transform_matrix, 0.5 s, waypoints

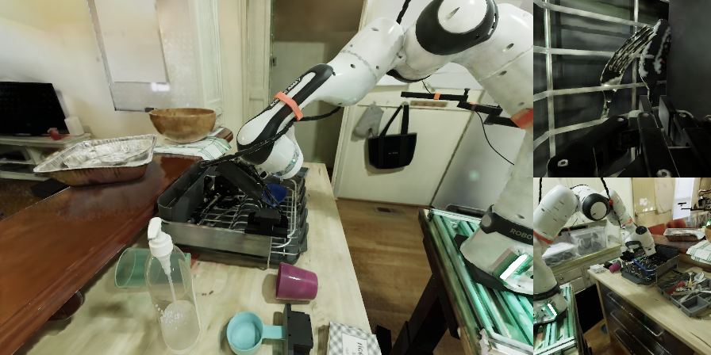R 762 185 87, 53 38 -75, 73 24 64, 12. Camera 385 610 458, 36 -82 -44, -91 -41 3
matrix: -0.422 0.733 0.533 0.762 0.893 0.235 0.384 0.185 0.156 0.638 -0.754 0.087; gripper: 0.012

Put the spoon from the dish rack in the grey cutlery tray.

matrix: -0.391 0.745 0.541 0.767 0.909 0.218 0.357 0.187 0.148 0.631 -0.762 0.075
